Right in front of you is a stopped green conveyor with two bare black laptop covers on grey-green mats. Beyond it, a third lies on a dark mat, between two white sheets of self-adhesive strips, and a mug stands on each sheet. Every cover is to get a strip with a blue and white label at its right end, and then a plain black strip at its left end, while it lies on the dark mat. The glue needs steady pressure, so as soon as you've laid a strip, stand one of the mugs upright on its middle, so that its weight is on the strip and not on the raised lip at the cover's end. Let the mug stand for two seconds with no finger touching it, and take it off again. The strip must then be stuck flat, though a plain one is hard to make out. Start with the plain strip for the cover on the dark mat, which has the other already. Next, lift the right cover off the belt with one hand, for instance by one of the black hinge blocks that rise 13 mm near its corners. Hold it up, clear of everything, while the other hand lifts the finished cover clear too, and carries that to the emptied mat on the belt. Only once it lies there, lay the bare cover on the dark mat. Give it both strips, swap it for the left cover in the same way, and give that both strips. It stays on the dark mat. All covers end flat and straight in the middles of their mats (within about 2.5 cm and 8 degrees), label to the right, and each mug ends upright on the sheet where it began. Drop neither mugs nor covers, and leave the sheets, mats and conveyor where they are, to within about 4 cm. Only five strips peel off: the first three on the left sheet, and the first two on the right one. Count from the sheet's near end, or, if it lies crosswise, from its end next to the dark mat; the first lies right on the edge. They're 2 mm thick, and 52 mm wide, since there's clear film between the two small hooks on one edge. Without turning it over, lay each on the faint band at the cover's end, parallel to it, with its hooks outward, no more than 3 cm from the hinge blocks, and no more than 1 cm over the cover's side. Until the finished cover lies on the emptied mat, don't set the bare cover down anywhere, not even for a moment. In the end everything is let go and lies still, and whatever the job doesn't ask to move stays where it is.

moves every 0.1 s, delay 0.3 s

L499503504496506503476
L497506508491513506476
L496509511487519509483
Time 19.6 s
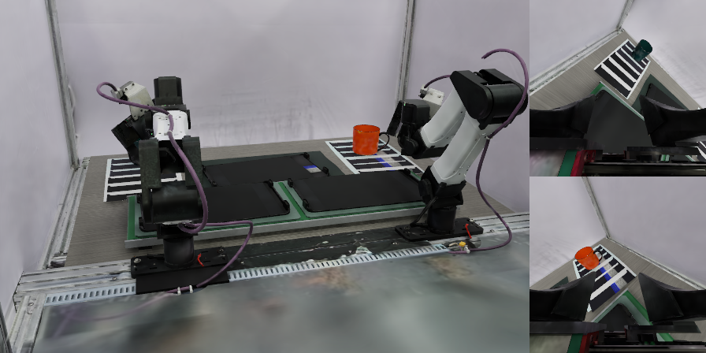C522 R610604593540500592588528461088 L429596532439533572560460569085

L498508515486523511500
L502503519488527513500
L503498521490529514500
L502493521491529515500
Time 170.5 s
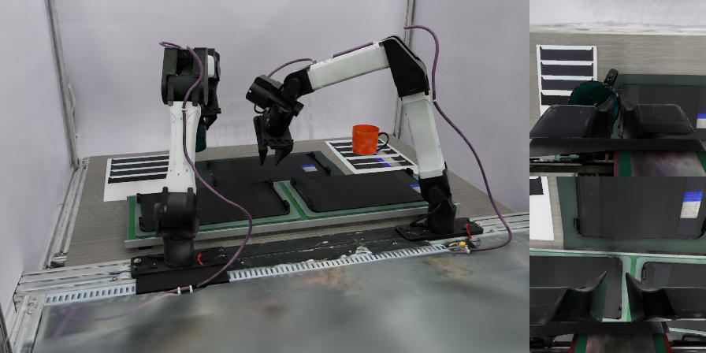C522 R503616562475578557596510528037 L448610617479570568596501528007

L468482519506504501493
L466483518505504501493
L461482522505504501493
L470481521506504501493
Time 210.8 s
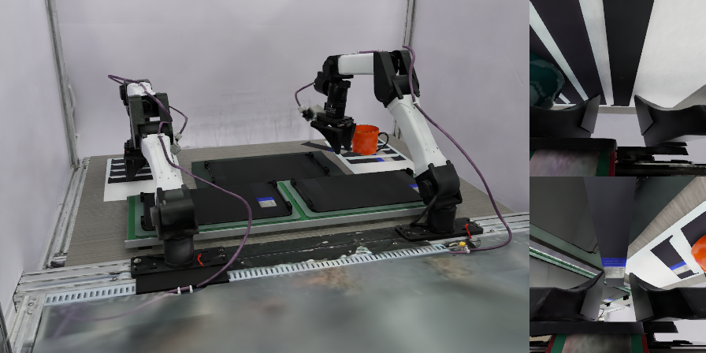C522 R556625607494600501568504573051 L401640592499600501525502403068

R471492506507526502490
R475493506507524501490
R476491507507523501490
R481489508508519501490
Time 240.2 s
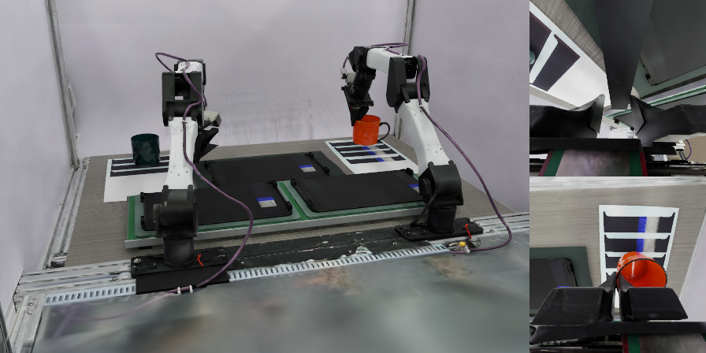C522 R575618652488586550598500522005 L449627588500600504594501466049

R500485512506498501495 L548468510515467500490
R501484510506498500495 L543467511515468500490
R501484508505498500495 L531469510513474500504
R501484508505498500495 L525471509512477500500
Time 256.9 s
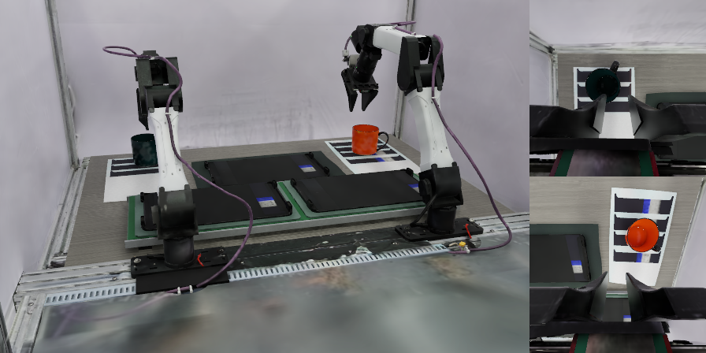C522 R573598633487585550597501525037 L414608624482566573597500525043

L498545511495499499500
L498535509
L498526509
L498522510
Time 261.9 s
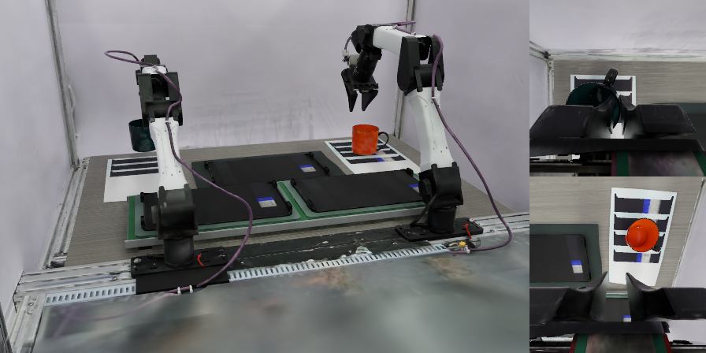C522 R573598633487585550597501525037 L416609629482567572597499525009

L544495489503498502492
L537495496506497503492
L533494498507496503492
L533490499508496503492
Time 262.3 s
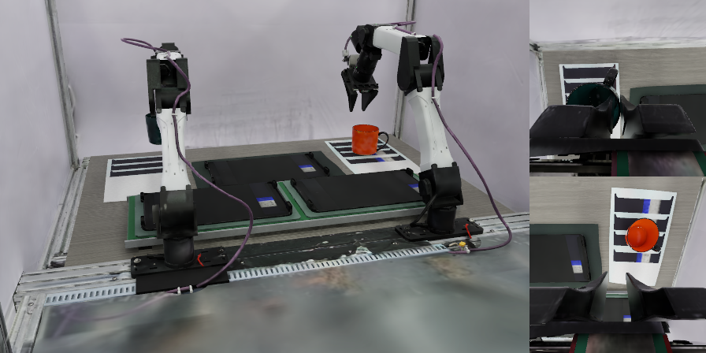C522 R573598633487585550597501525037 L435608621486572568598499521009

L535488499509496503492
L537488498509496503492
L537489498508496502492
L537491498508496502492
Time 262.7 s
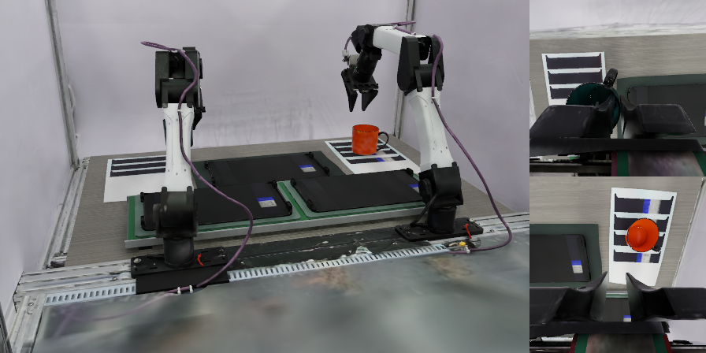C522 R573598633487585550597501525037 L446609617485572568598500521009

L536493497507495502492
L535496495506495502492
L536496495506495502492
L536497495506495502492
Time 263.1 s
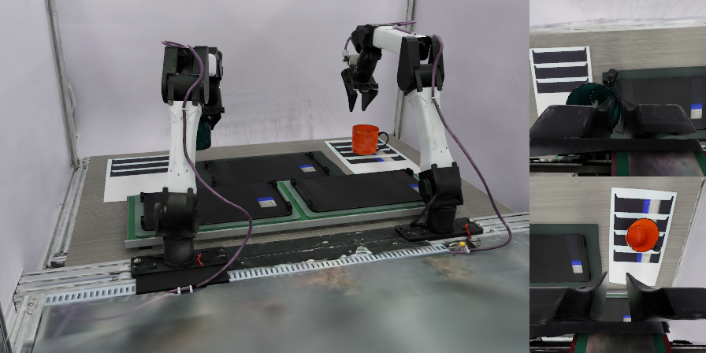C522 R573598633487585550597501525037 L461608614486570570598500521009

L522496499506495502492
L518505500506495502492
L513513501506495502492
L511517501505495503492
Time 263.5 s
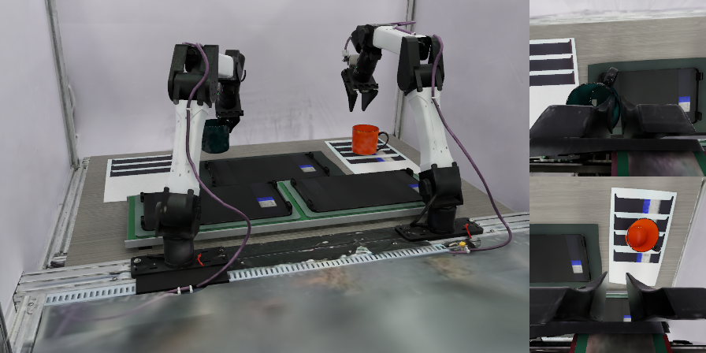C522 R573598633487585550597501525037 L476609609486570570598499520009

L506519504505495503492
L504516508506496502492
L499516510506496502492
L495516510505496502492
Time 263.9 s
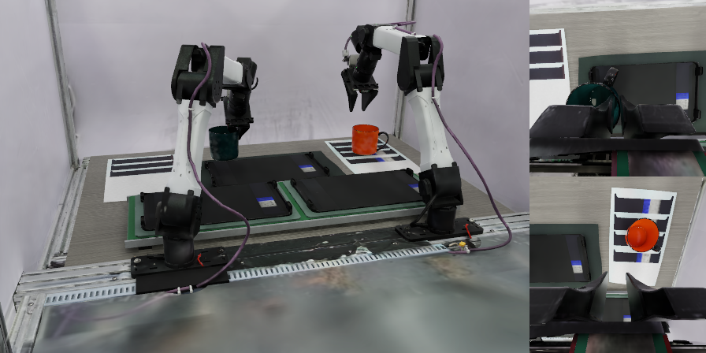C522 R573598633487585550597501525037 L480615607485570570598500521009

L494512510505496503492
L495509510504497503492
L495507509504497503492
L495506509503497503492
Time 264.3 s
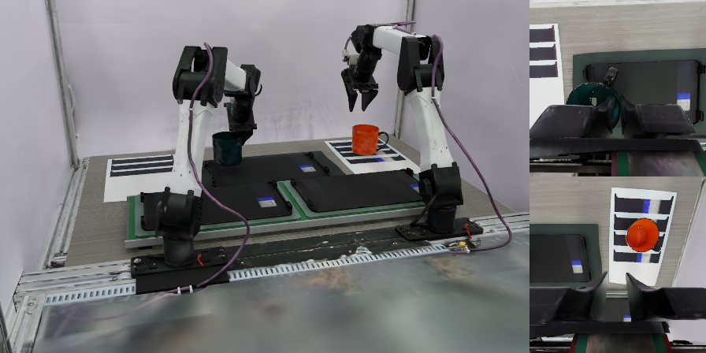C522 R573598633487585550597501525037 L481618607485569571598499522009

L495507508503497503492
L494507507502497503492
L495508506502497503492
L496509504
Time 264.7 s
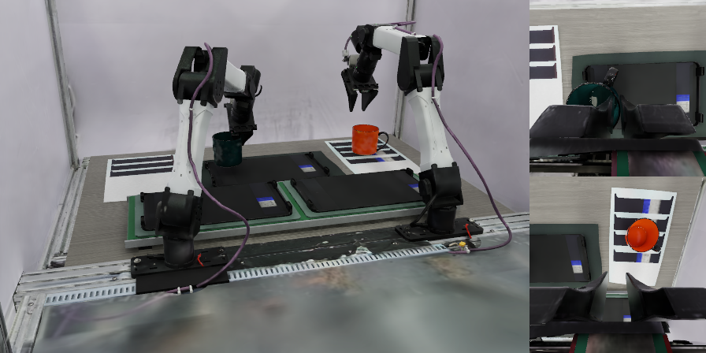C522 R573598633487585550597501525037 L480618608484567572597499523009

L498511502
L499514499
L501515497
L501512496
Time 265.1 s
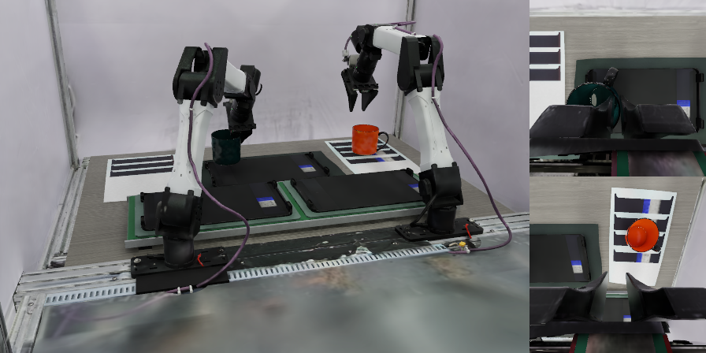C522 R573598633487585550597501525037 L479617610481565574597500525009

L502509497
L503507498
L503507498
L504504499
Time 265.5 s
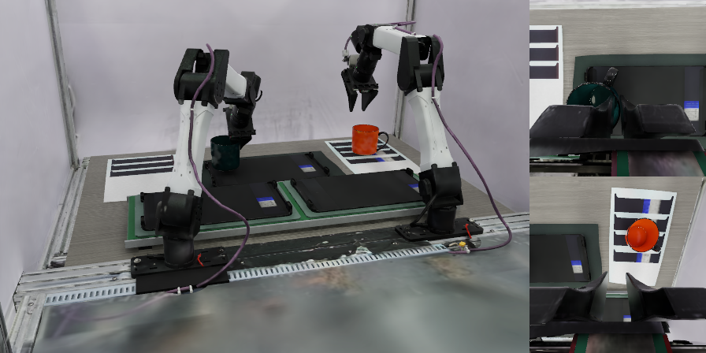C522 R573598633487585550597501525037 L479622609480566572597501525009

L504501499
L504499500
L503499500
L503500499
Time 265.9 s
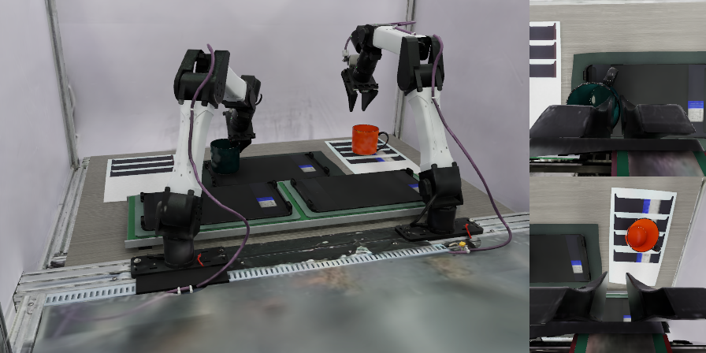C522 R573598633487585550597501525037 L479624608480566573597501526009

L503500499
L503500499
L502500499
hold
hold
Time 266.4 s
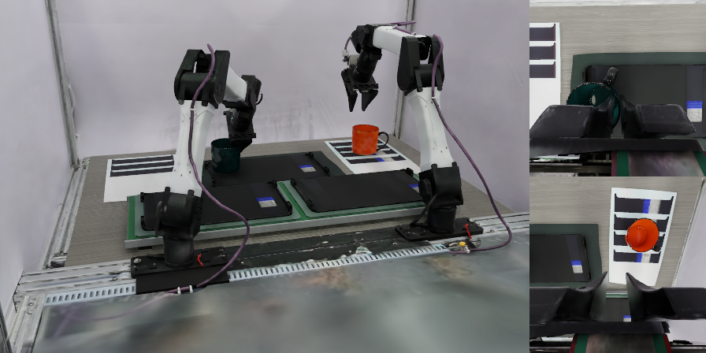C522 R573598633487585550597501525037 L479624608480565573597501525009

hold
L500500499499500500540
L500500499499500500540
L500500499499501499538
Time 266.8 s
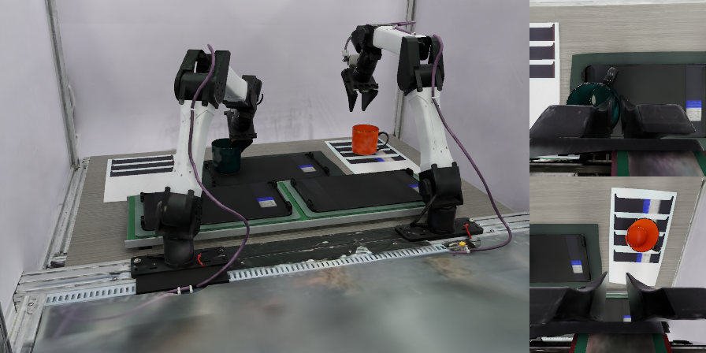C522 R573598633487585550597501525037 L479624608480565573597501525009

L500501499499501499506
hold
hold
hold
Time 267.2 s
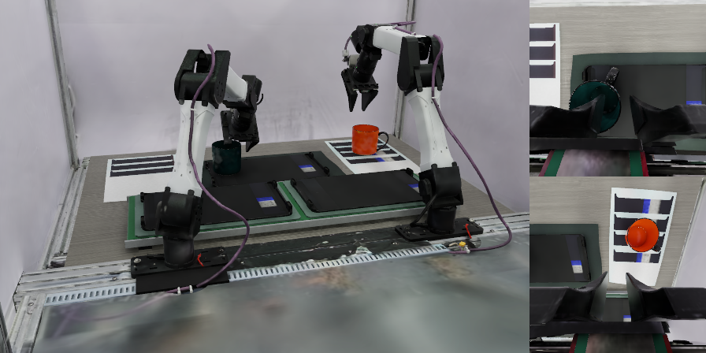C522 R573598633487585550597501525037 L479624608480565573597501525051

hold
hold
hold
hold
hold
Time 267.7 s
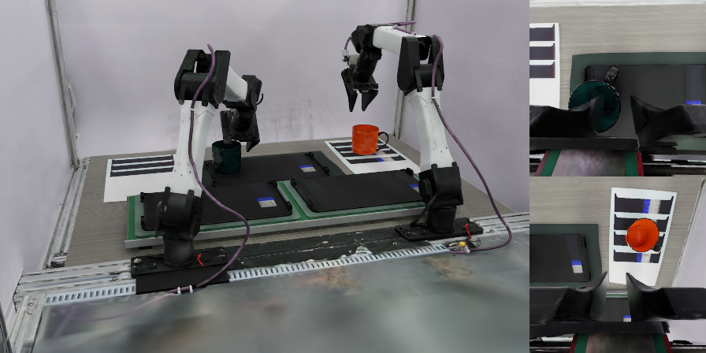C522 R573598633487585550597501525037 L480624608481565573597501525051

hold
hold
hold
hold
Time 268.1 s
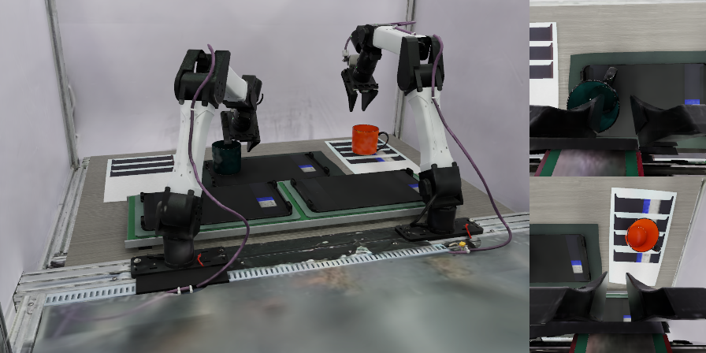C522 R573598633487585550597501525037 L480624608482566573597500524051

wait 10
L500499500500500500460
L500499500500500500460
L500499500500500500461
L500499500500500500487
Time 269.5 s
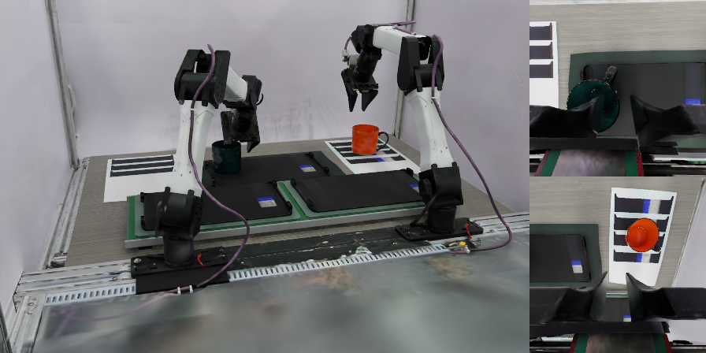C522 R573598633487585550597501525037 L480624608482566573597501524026

L500499500500500500493
L501499500500500500493
L501499500500500500493
L501486499
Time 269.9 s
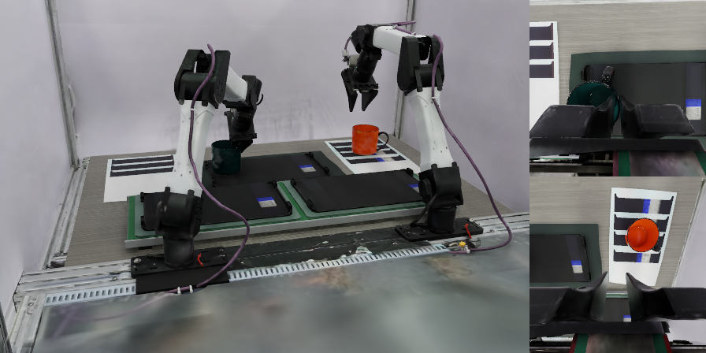C522 R573598633487585550597501525037 L480624608481566573597501524008

L500472499
L501453497
L502432499503499500493
L490429508506499499493
L477434512507499499493
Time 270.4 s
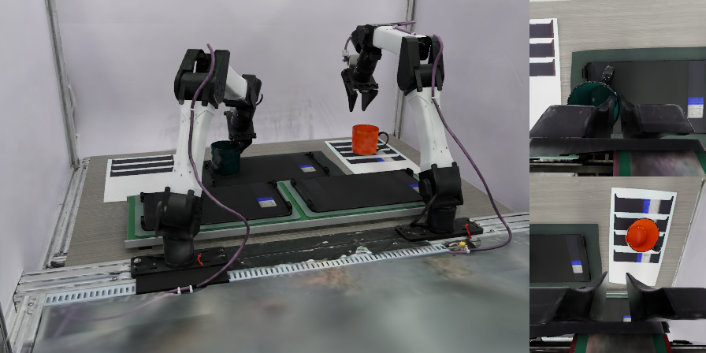C522 R573598633487585550597501525037 L479622606481570569597504524008

L469448512506500499493
L459466514505500500493
L455477516504501501493
L457482520505502501493
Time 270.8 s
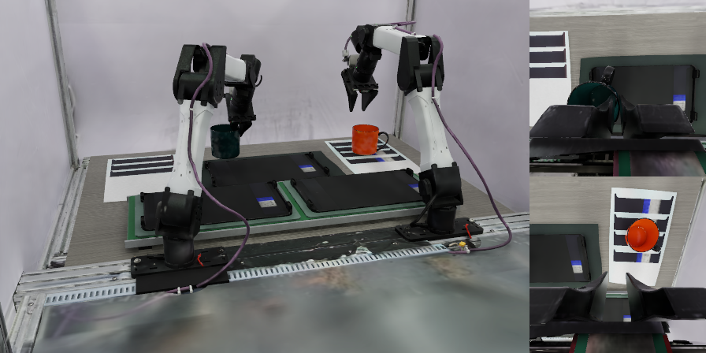C522 R573598633487585550597501525037 L477609609482569570597501525008

L472481519506503502493
L473484523507503502493
L471490526506504502493
L466495529505504501493
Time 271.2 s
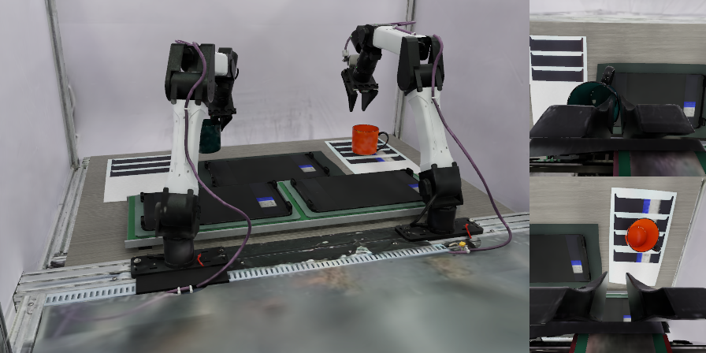C522 R573598633487585550597501525037 L460606611480570569596500528008

L471496527505503501493
L466497526505502502493
L466496525505503502493
L463494529505504502493
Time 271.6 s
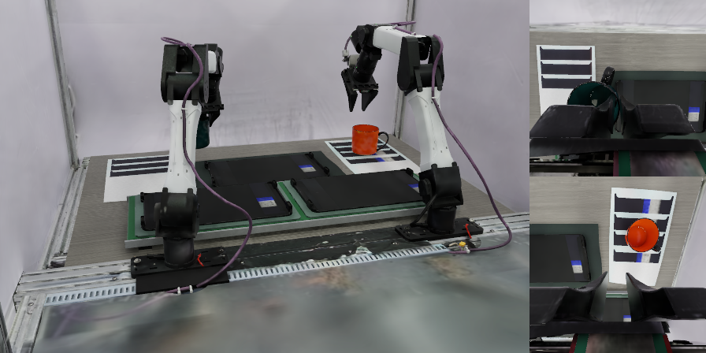C522 R573598633487585550597501525037 L450606615481570569596500528008

L473493526505504502493
L468495524505503502493
L466496523504503503493
L461496526504503502493
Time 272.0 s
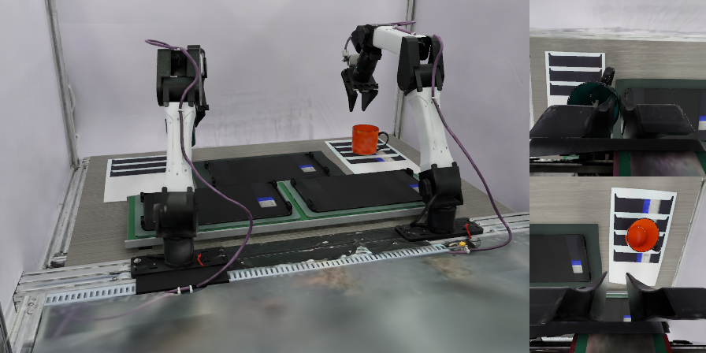C522 R573598633487585550597501525037 L441607620481569570596499527008

L470495524505504502493
L466497522505503503493
L466499520504503503493
L461496526506504503493
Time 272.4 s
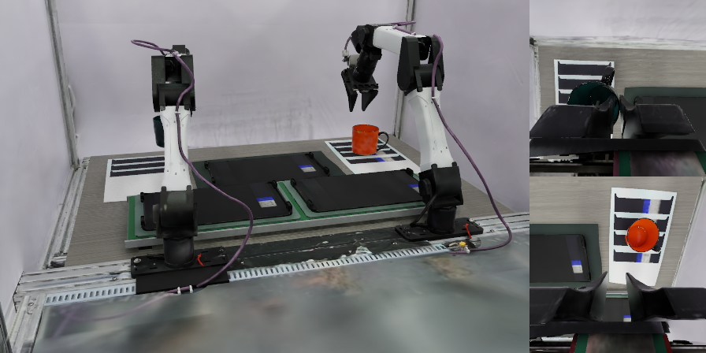C522 R573598633487585550597501525037 L431608625481569570596498527008

L470496524506504503493
L472508519505503503493
L475517515504503503493
L478520517505503503493
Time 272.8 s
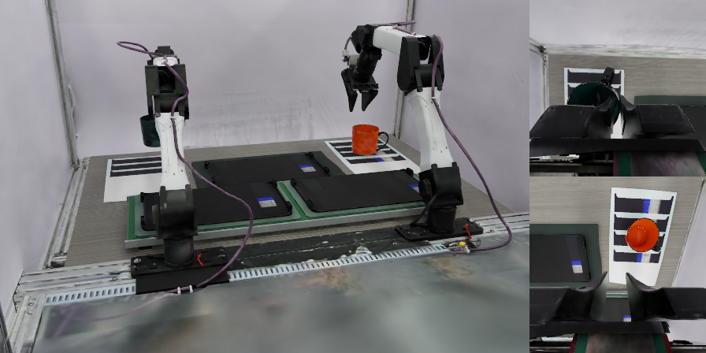C522 R573598633487585550597501525037 L418609629481568571596499528008

L485521518505504503493
L491520518505504503493
L495517516505503503493
L496514516505503502493
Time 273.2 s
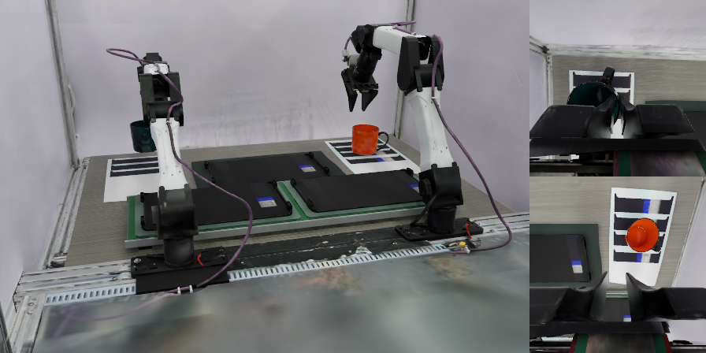C522 R573598633487585550597501525037 L413616629481570569596499528008

L496509515506502503493
L496504515506502503493
L496500515507502503493
L495495515507502503493
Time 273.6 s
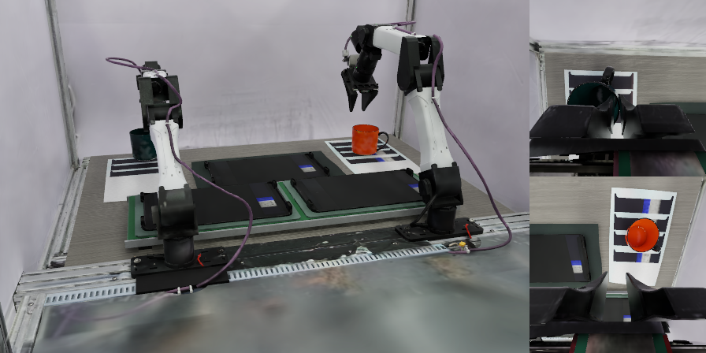C522 R573598633487585550597501525037 L413621630482571568596499527008

L495495515507502503493
L496496514507502503493
L496495513507502503493
L496494511506501503493
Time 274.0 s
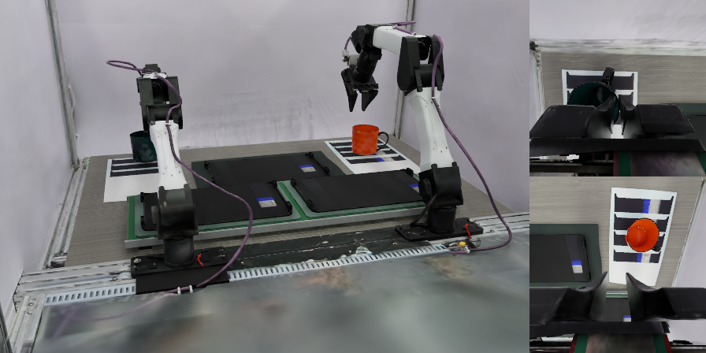C522 R573598633487585550597501525037 L413623630482571568596499526008

L497496508504501502493
L498500503
L499506500
L500509497
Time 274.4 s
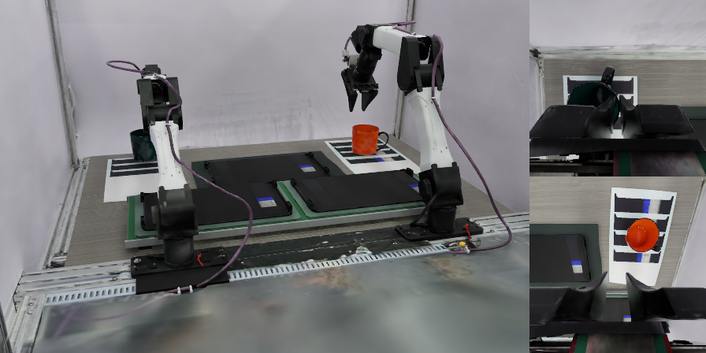C522 R573598633487585550597501525037 L412622633482567572597500525008

L501508495
L500501496
L500498496
L500499496
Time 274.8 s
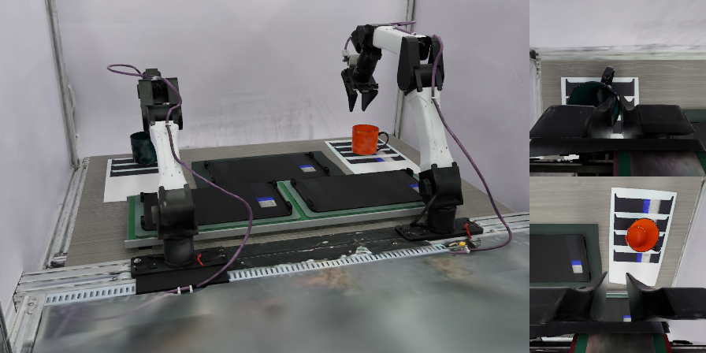C522 R573598633487585550597501525037 L412626633482567572597500524008

L500498496
L500499496
L501499495
L501499495
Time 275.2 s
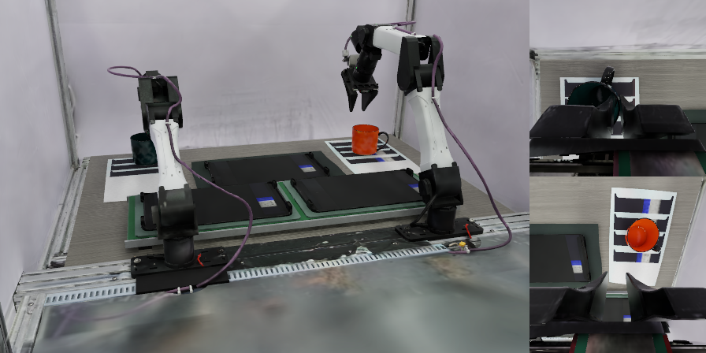C522 R573598633487585550597501525037 L412626633482566573597501524008

L501499495
L501499495
L501499495
L501499495
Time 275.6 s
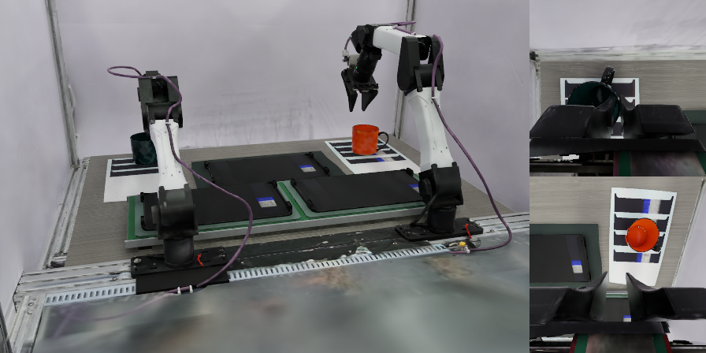C522 R573598633487585550597501525037 L412626633481565573597501524008

L501500495
L501500495
L500500495
L500500495
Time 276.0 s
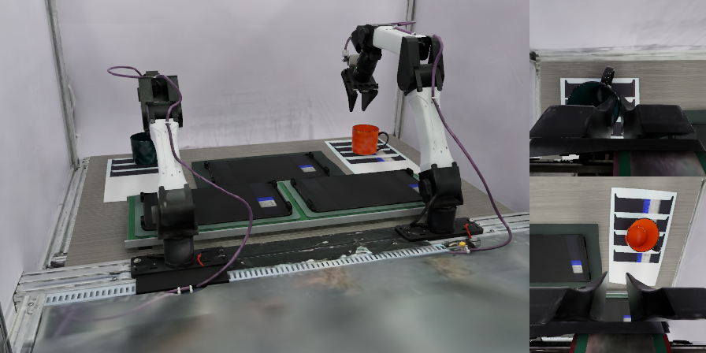C522 R573598633487585550597501525037 L412626633481565574597501524008

L501500496
L500500496
L501500496
L500500496
L500500497
hold
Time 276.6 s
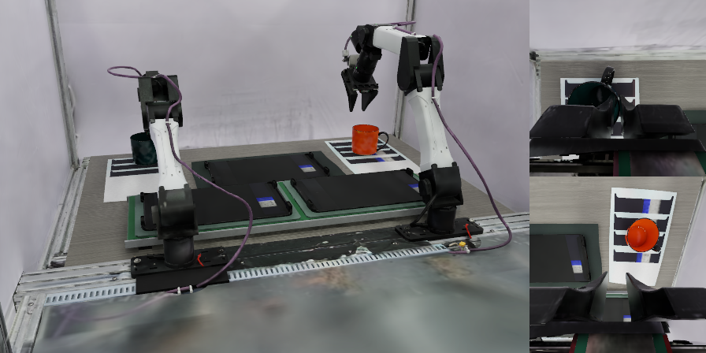C522 R573598633487585550597501525037 L412626633481565573597501524008

hold
hold
hold
L500499501500500500531
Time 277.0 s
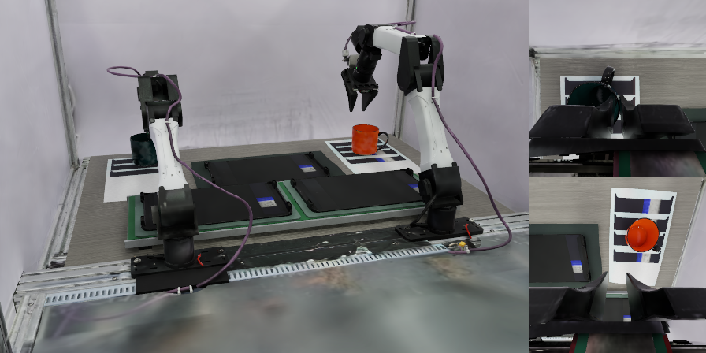C522 R573598633487585550597501525037 L412626632482566572597500524008

L500499501500500500531
L500498501501500500527
L500496505
L500494506503500501500
L500494506503500501500
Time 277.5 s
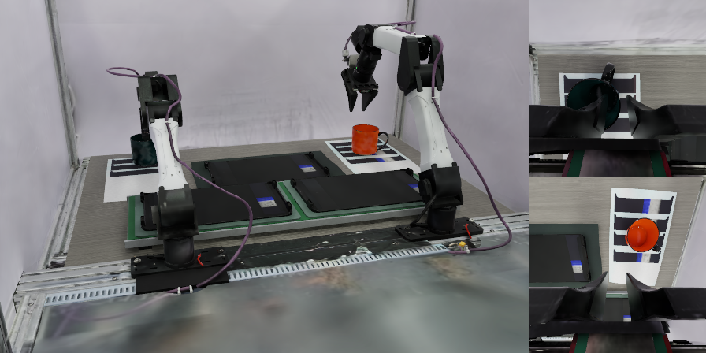C522 R573598633487585550597501525037 L412627631482569571597500525038

L500494506503500501500
L501482505503500501500
L501469503
L501451500504500501500
L502445494503500501500
L509449477498500499500
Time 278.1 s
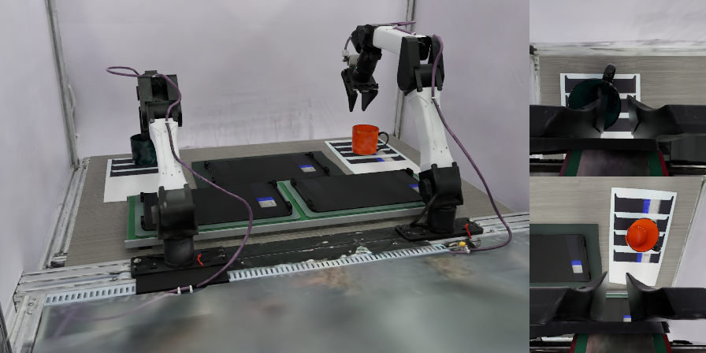C522 R573598633487585550597501525037 L412623632481566573597500525038

L515452464494500498500
L520468455493500498500
L520484455493500498500
L521505459493501498500
